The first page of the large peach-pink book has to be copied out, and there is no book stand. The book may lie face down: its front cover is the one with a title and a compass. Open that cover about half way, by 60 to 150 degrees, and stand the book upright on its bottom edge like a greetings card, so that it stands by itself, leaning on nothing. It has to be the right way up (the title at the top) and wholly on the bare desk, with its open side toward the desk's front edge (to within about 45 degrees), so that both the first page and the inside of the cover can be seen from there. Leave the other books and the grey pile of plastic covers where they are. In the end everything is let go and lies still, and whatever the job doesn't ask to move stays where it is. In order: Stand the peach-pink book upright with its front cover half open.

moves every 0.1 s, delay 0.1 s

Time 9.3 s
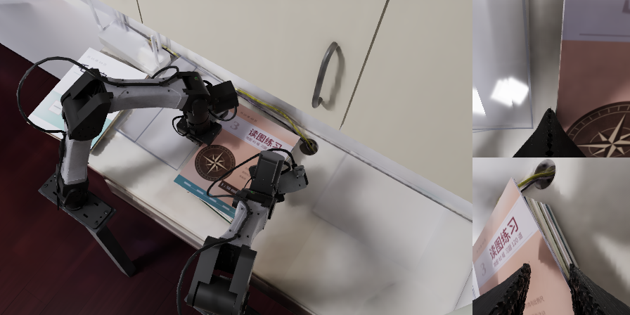C564 R523801385525572564530557424040 L481805412497600500584502446000

R489477506509494499500 L504498497
R486480506508492501500 L504498497
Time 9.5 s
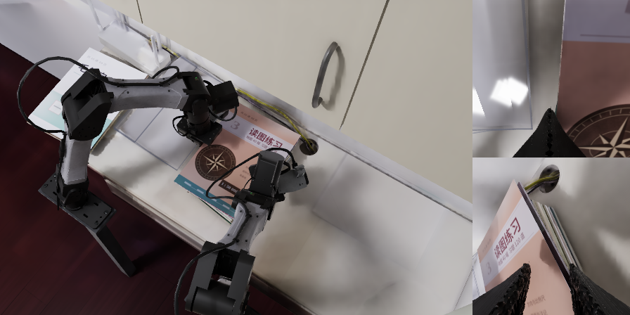C564 R523798385526570566531559426040 L481805413498600500585502447000

R482482507508489502500 L503498497
R480480508509487503500 L503498498
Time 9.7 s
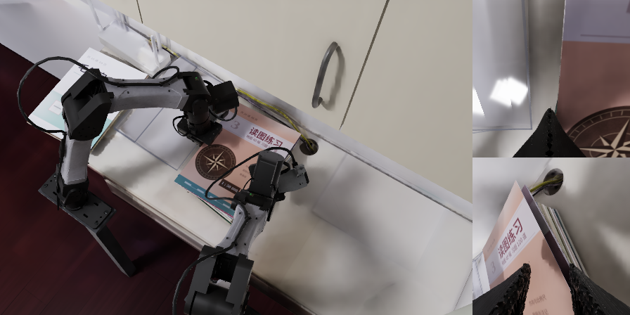C564 R523797385526569568532560427040 L481805413498600500585502447000

R478479508509485504500 L503498498
R477479508510483505500 L503498498
